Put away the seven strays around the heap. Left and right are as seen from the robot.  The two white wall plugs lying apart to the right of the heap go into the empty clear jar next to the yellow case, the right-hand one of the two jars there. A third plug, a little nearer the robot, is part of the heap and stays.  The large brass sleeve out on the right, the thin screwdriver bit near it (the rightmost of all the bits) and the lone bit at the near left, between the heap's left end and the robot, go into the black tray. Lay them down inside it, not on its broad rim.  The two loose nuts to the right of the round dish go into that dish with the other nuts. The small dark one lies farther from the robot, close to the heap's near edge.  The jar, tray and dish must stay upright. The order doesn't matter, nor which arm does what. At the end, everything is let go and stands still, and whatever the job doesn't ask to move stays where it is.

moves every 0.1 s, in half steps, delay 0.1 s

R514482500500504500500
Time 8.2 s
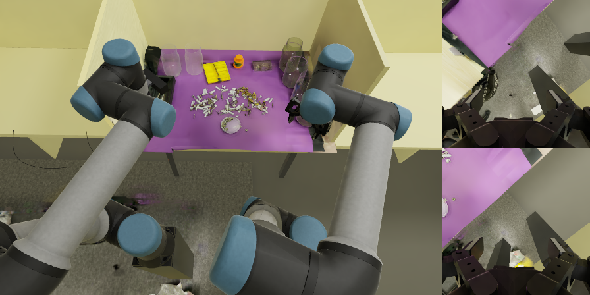C560 R575679370500600497573498432085 L447676372498600501574502433085

R546436495500516500500
R583380484500532500500
R601346468500540500500
R590352457500540500500
R560396461500528500500
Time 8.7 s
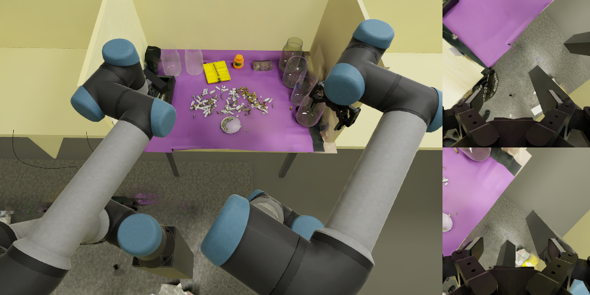C560 R592652364499600497554498416085 L447676372498600501574502433085

R526452479500514500500
R505488493
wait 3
L502498504
L512494519500492500500
L529490539500484500500
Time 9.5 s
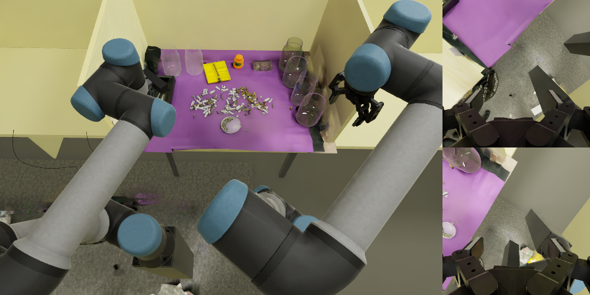C560 R594648363499600497551498414085 L449676374498600501576502435085

L547486561500476500500
L561486579500470500500
L575488596500464500500
L589492609500460498500
L602498615500456498500
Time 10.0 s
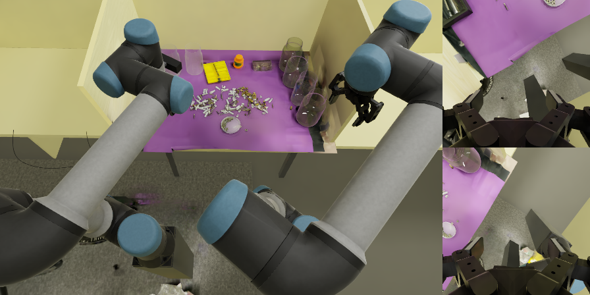C560 R594648363499600497551498414085 L464673394499600501590501457085

L612508620500454498500
L621520623500452500500
L627532620500452500500
L628540616500452500500
L627548606500452500500
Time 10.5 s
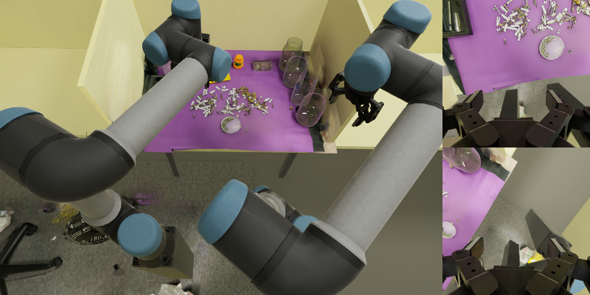C560 R594649363499600497551498414085 L492679422499600500600501494085

L622554597500456500500
L612558582500460500500
L599556569500466500500
L583550553500472500500
L563542539500478500500
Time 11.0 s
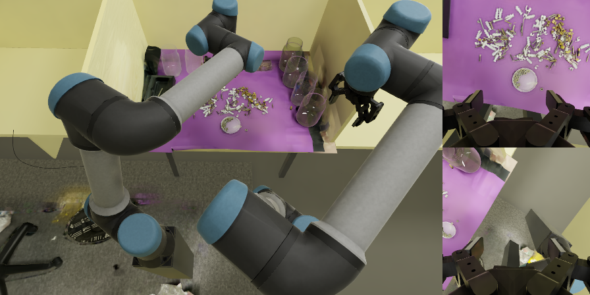C560 R594649363499600497551498414085 L515690438499600500598501522085

L539528522500486500500
L517514510
L506504501
hold
hold
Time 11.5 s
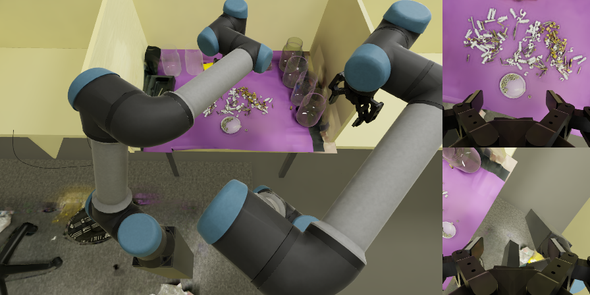C560 R594649363499600497551498414085 L518693441499600500596501526085

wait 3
L507506505
L528518517500492500500
L558538534500480500500
L588560548500468498500
L609582558500462498500
L623602558500456498500
L631616555500454500500
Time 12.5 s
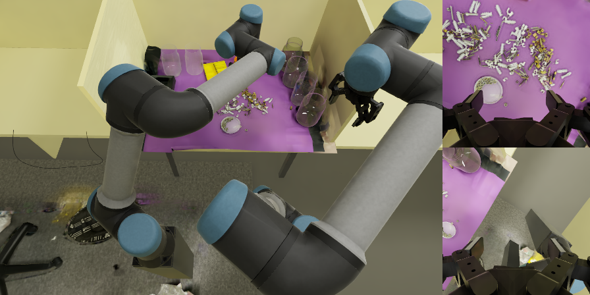C560 R594649362499600497551498414085 L538707451500600500588500548085

L630626547500452500500
L625628540500454500500
L612624529500458500500
L595612519500464500500
L572590510500472500500
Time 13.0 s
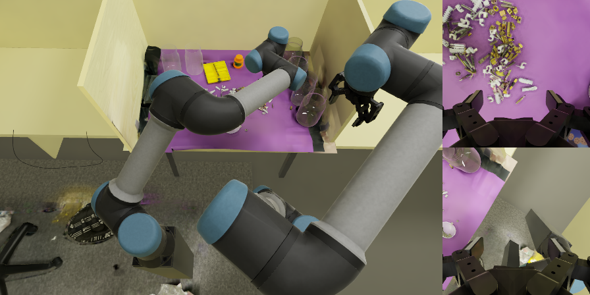C560 R594649363499600497551498414085 L565735460500600500566500575085

L545558505500482500500
L518526502500492500500
L504506502
hold
hold
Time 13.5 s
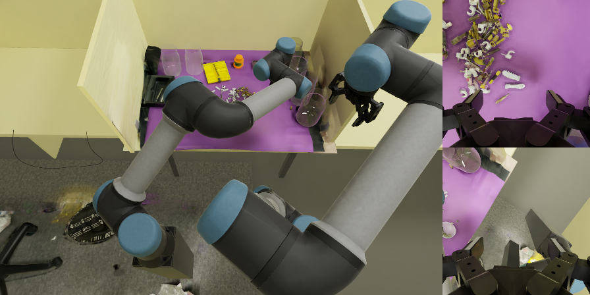C560 R594649362499600497551498414085 L571742460500600500560500580085

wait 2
L500508498500500500460
L500516498500500500460
L500522498500500500460
L500522498498500500469
L500524498498500500483
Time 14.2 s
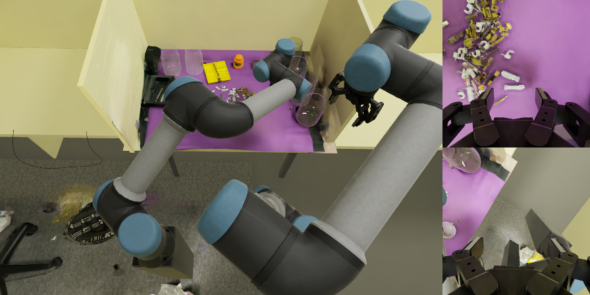C560 R594649362499600497551498414085 L571745460500600500560500580045

L500524498500500500495
L498520500
L498516500
L498512500
L498510500
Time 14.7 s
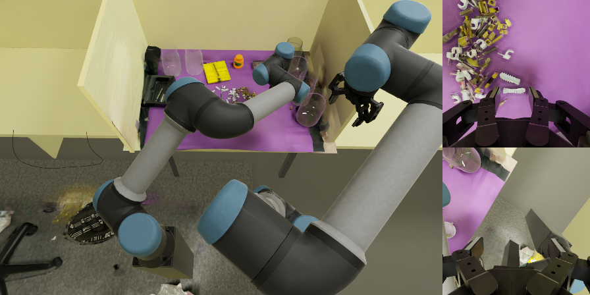C560 R594649362499600497551498414085 L571748460500600500560500580040

L498506498
L498504498
hold
L500500500500500500460
L500500500500500500460
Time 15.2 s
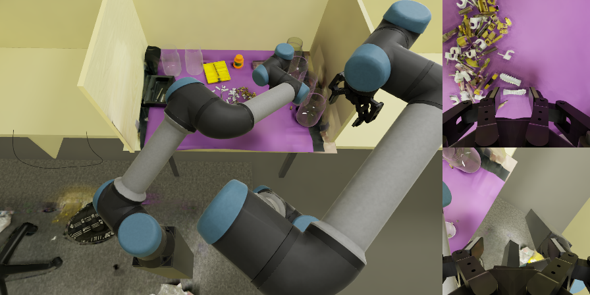C560 R594649362499600497551498414085 L571749460500600500560500580040

L500500500500500500461
L500500500498500500472
L500492500500500500472
L500484500500500500472
L498474502
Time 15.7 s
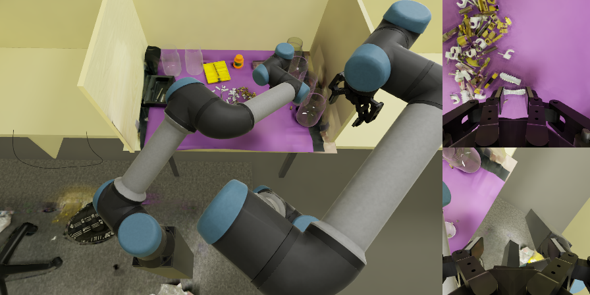C560 R594649362499600497551498414085 L571748460500600500560500580029

L498466502
L500460502
L500468502
L500480504
L500488504
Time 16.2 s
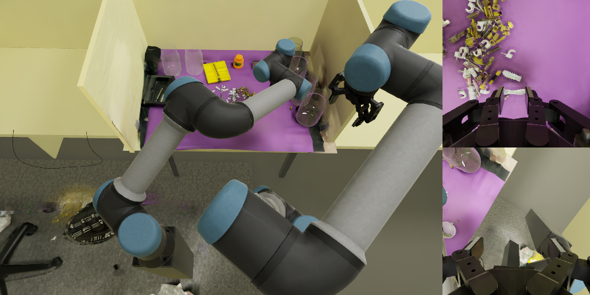C560 R594649362499600497551498414085 L571744460500600500560501580029

L500488502
L500490502
L500490502
L500492502
L500496502
hold
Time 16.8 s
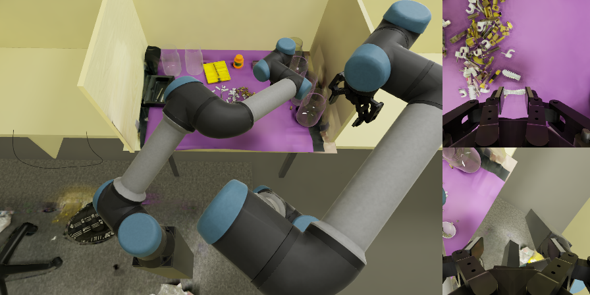C560 R594649362499600497551498414085 L571743460500600500560500580029

hold
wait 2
L494498505
L480492518500506500490
L458482539502512500490
L437472562504520498490
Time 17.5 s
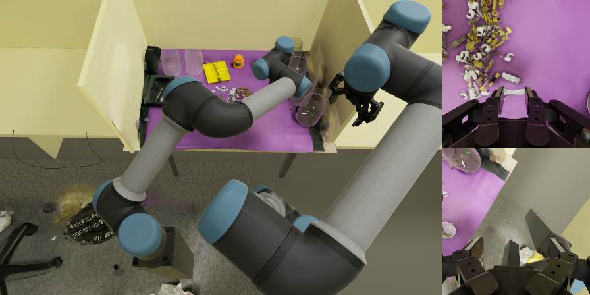C560 R594649362499600497551498414085 L568741463500600500562500578029

L414464578506524497490
L394454591506528497490
L376446597508532499490
L361440601508534499490
L347436602510538501490
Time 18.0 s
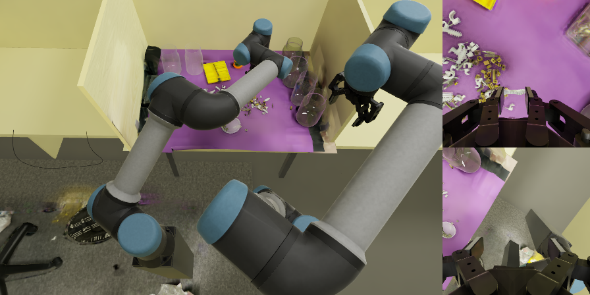C560 R594649362499600497551498414085 L544731483502600505578495562028

L336432599510538501490
L329434592510538503490
L328434580510538503490
L331436570511536505490
L338438559509534505490
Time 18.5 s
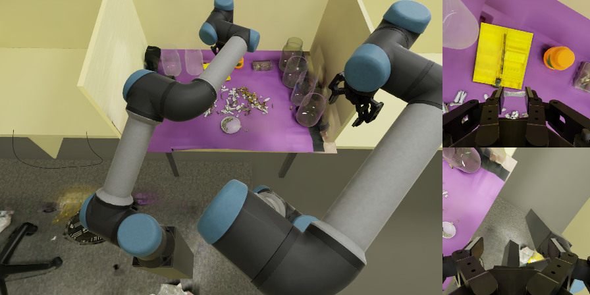C560 R594649362499600497551498414085 L501715504503599512594493533028

L349442550509530505490
L366450540507528505490
L389464529507522505490
L418472520505516506490
L449486510502510504490
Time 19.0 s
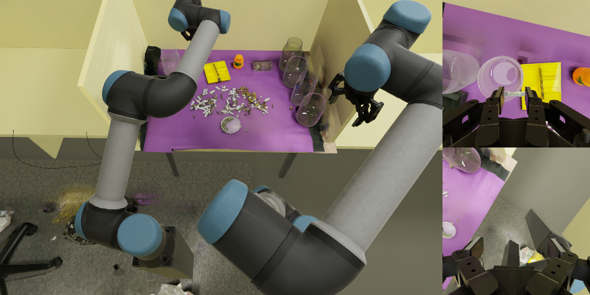C560 R594649362499600497551498414085 L475706512502599517599495515028

L476494505
L494498503
L500502500
hold
L500506500
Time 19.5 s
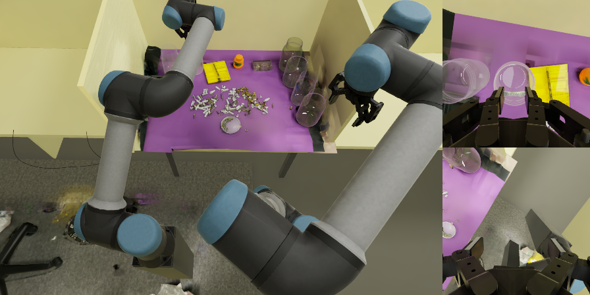C560 R594649362499600497551498414085 L473705512502599517599496514028

L500504500
hold
L500504500
hold
hold
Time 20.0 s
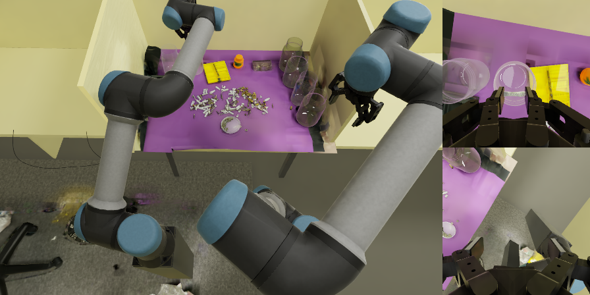C560 R594649362499600497551498414085 L473705512502599517599496514028

hold
hold
L500522504
L501560510
L501574512
L501552508
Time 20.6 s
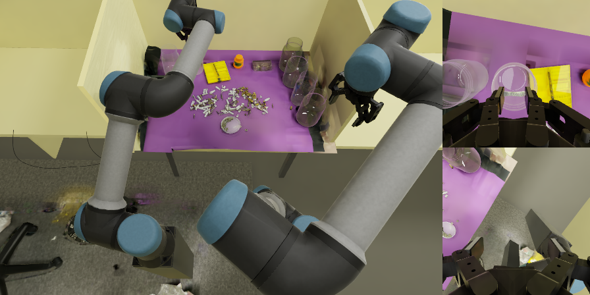C560 R594649362499600497551498414085 L474713514502598517599496514028

L498518502
L498504500
hold
hold
hold
L498502500500500500514
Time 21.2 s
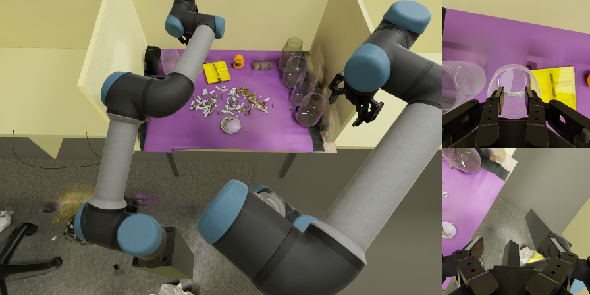C560 R594649362499600497551498414085 L474714514502599517599496514028

L498500500500500500507
L500490498500500500507
L500480496
L499468494500500500486
L499460494502500500488
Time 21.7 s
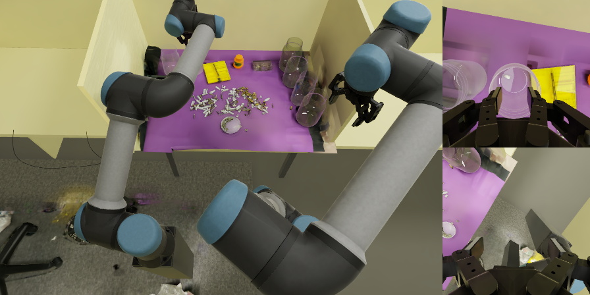C560 R594649362499600497551498414085 L473713513502599516599496514035

L500456496502500500489
L502456496
L502456496
L501456494
L501454494
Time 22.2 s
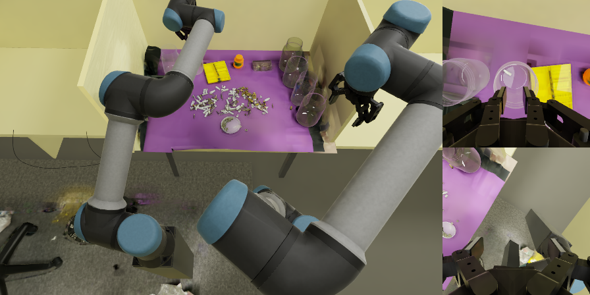C560 R594649362499600497551498414085 L473706512501599516599496514024

L502462496
L502474498
L504482500
L504486500
L504486502
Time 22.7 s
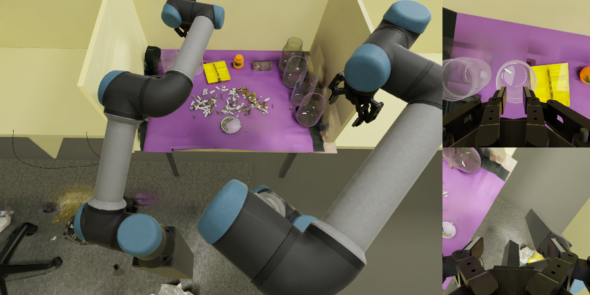C560 R594649362499600497551498414085 L473702512501599517599496514024

L504486502
L504488500
L502494500
L502496500
hold
hold
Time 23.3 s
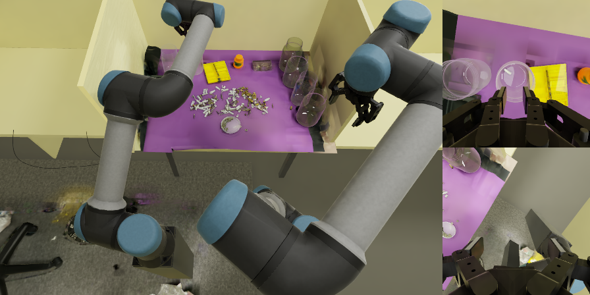C560 R594649362499600497551498414085 L473701512502598517599496514024

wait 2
L526510495498508500500
L590536482496528502500
L678574455493556505500
L755610420489580509500
L682578437491558507500
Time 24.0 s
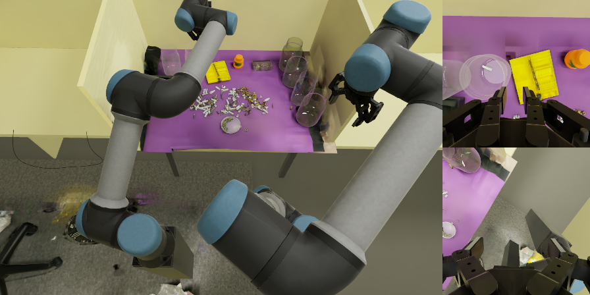C560 R594649362499600497551498414085 L500711505503599513599499485024

L699590413491566507500
L724608380489580507500
L697596391491570507500
L674588383491566507500
L664588372491566507500
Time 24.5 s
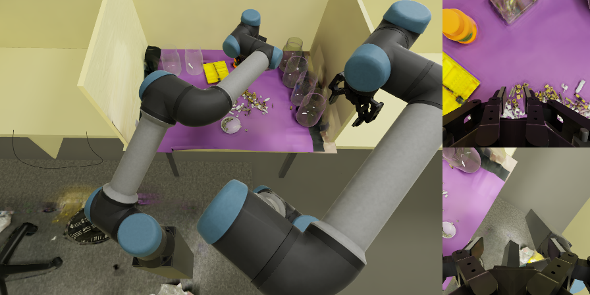C560 R594649362499600497551498414085 L541729484502600505580501439024

L687602344489578507500
L617568394493550505500
L551536450496522502500
L511516487
L498510498
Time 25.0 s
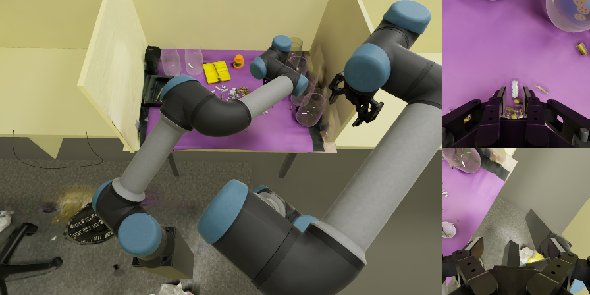C560 R594649362499600497551498414085 L567742462500600500552500415024

L498508498
L498506498
L498506498
L498504500
L500504500
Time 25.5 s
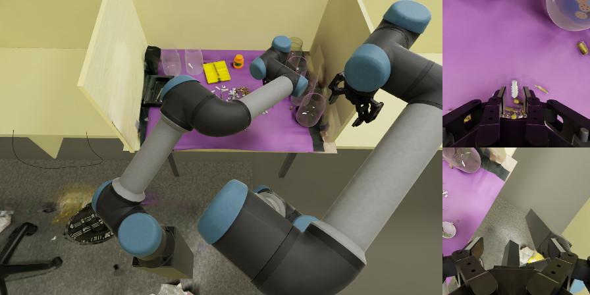C560 R594649362499600497551498414085 L567743462500600500552500415024

hold
hold
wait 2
L500512500
L498536500
L498546500
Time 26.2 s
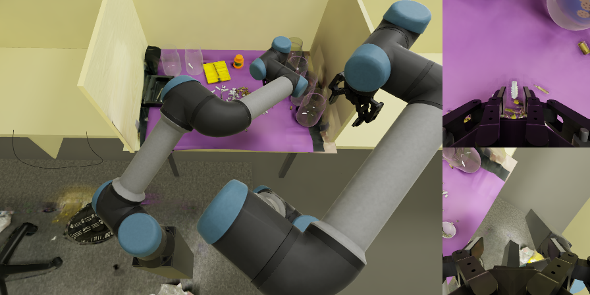C560 R594649362499600497551498414085 L567745462500600500552500415024

L498532500
L498510500
hold
hold
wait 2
L500500500500500500476
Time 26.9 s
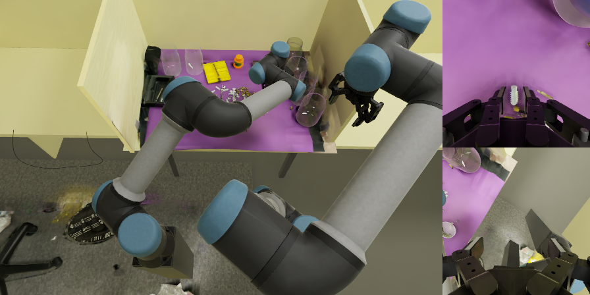C560 R594649362499600497551498414085 L567749462500600500552500415024

L500500500500500500476
L500498500500500500476
L500498500500500500490
L500492500500500500491
L500484500500500500491
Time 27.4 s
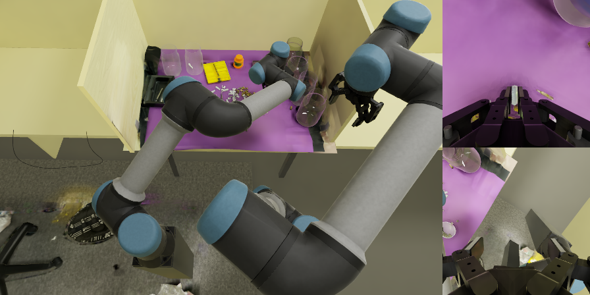C560 R594649362499600497551498414085 L566749462500600500552500415008

L500472500500500500491
L500462502502500500493
L502456502502500498494
L502468504502500498494
L504480502500500498494
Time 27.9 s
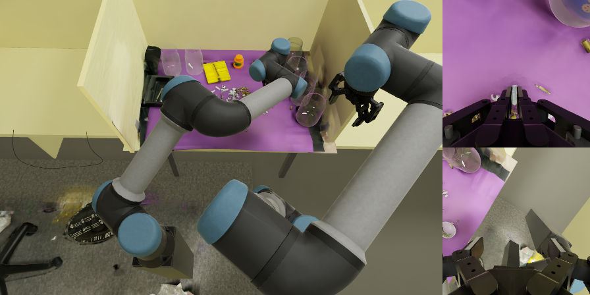C560 R594649362499600497551498414085 L566744462500600499552500415007

L502488504
L502490502
L500494502
L502494502
L502494502
L500496502
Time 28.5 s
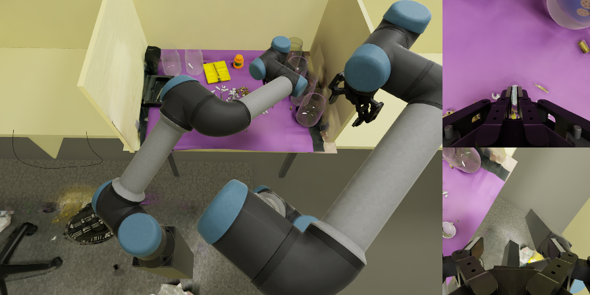C560 R594649362499600497551498414085 L566743462500600499552499415007

hold
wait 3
L467482532502490500494
L378440613508464497494
L251386702513432492494
L297410656511446493494
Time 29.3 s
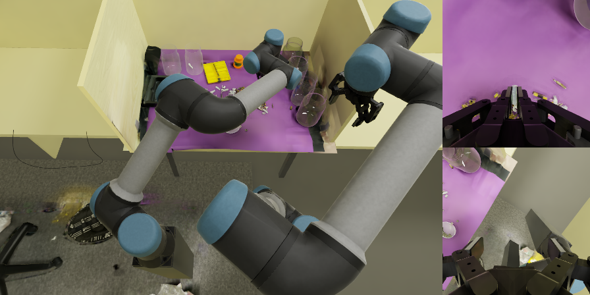C560 R594649362499600497551498414085 L541731484502600505572502430007

L236392659513436492494
L181378649515426492494
L219392629513436494494
L259416578509448495494
L332442544508464497494
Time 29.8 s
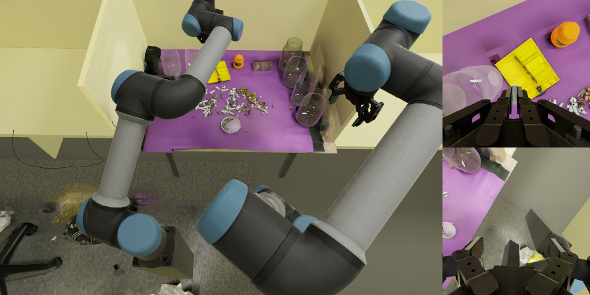C560 R594649362499600497551498414085 L484708510503599515595502469007

L359452536506470497494
L465494508500492500494
hold
L500506500
L500506500
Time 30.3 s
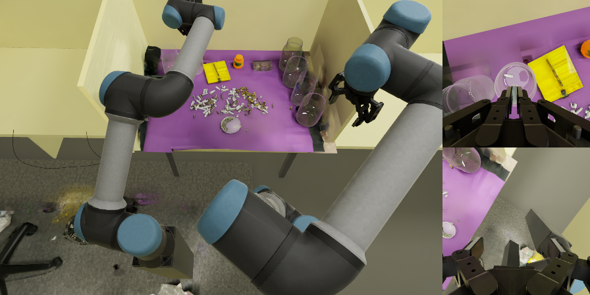C560 R594649362499600497551498414085 L473704513502599517597502477007

L500506500
L500506500
L500504500
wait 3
L501532506
L502590516
L502614518
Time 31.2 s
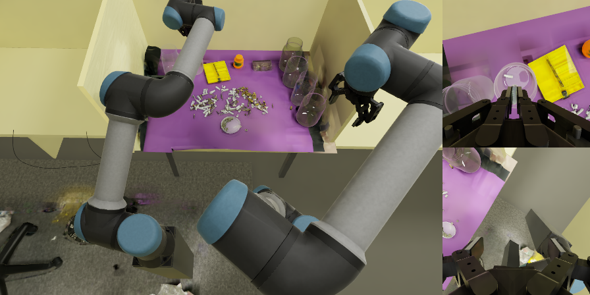C560 R594649362499600497551498414085 L474714514502599517597502477007

L501578510
L500526502
hold
hold
hold
L500500498500502500514
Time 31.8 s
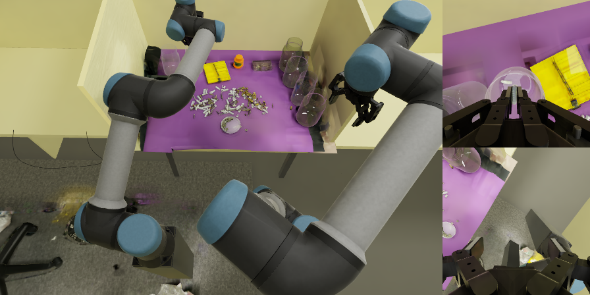C560 R594649362499600497551498414085 L474720515502599517597502477007

L500500498500502500507
L500486496500500500507
L500472496
L500462496
L500458496
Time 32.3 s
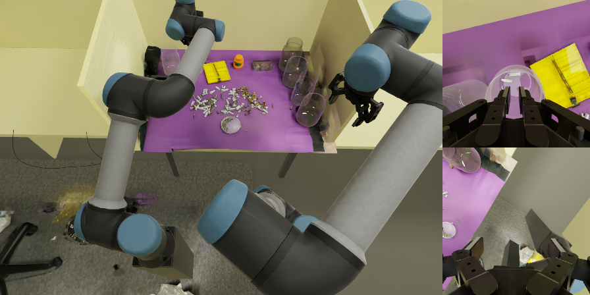C560 R594649362499600497551498414085 L474718514502599516597502477013

L500456496
L499454494
L500464498
L500462498502500500510
L502460498502500500510
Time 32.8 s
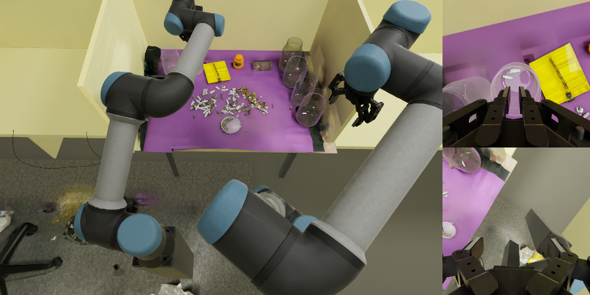C560 R594649362499600497551498414085 L473711513502599516597502477018

L499456494502500500510
L501456494
L502468498
L502480500
L502488502
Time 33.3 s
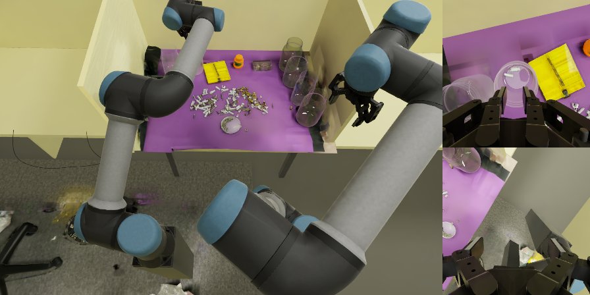C560 R594649362499600497551498414085 L473706513502599516597502477023

L502490500
L502490500
L502492500
L502494500
L502496500
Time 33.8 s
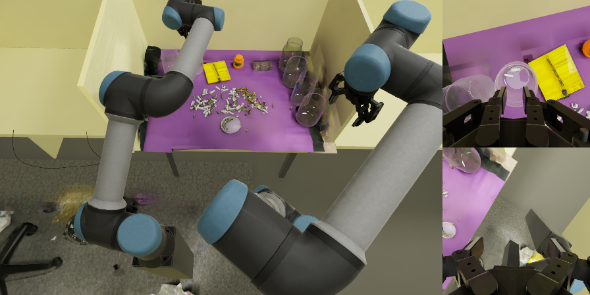C560 R594649362499600497551498414085 L473705513502599517597502477023

L502496500
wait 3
L508502497500504500500
L529508487500510500500
L561520471498518502500
L593530453496526502500
L615540434494534505500
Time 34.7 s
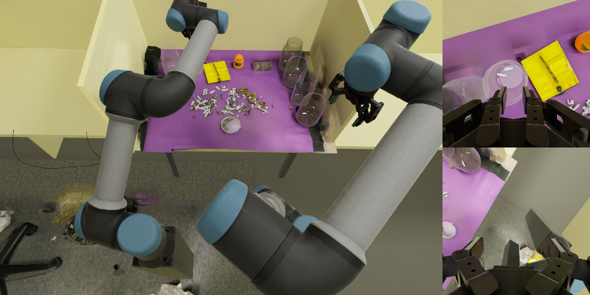C560 R594649362499600497551498414085 L482708508502599516595503468023

L631550414494540505500
L643558393494546505500
L644562373493550505500
L640566353493554505500
L628568336493554505500
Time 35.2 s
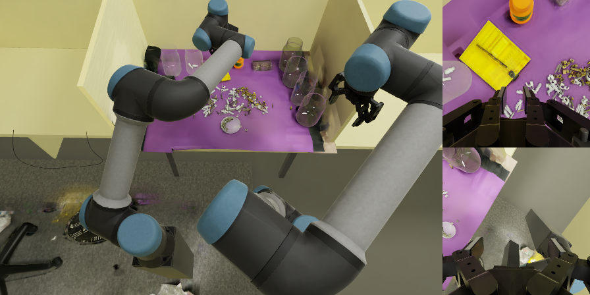C560 R594649362499600497551498414085 L516722479503600509574504433023

L615570324493556505500
L596566318493554505500
L575564316493552505500
L554560323494548505500
L538554337494546505500
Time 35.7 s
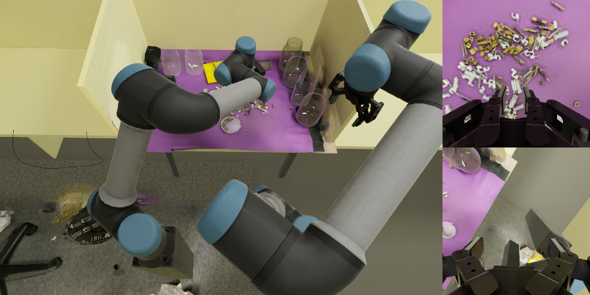C560 R594649362499600497551498414085 L534735443502600503543502410023

L524546356494540505500
L512538380494532503500
L504530409496524502500
L500518444498514500500
L499508476500506500500
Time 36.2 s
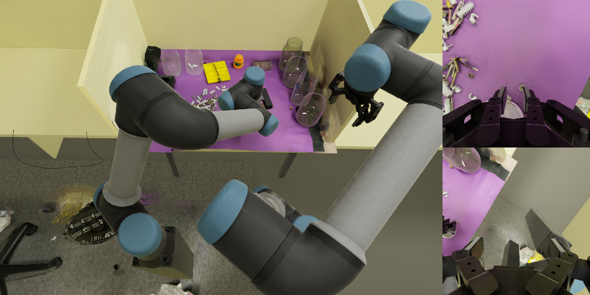C560 R594649362499600497551498414085 L537743418500600500520500402023

L499504494
hold
L500504498
L500504498
L500504498
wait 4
L500516498
L500538498
